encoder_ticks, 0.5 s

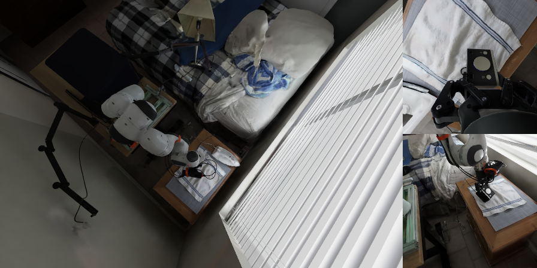R joints -14 36 8 -127 -39 162 -90, 527 -36 347, 2 -11 -99, -86 -50 4, 76. Camera 616 -35 1624, -15 18 -97, 78 62 0
1885,2458,2140,608,1599,3896,1027,76

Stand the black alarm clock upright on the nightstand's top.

2356,2497,1736,596,1240,3953,1590,35
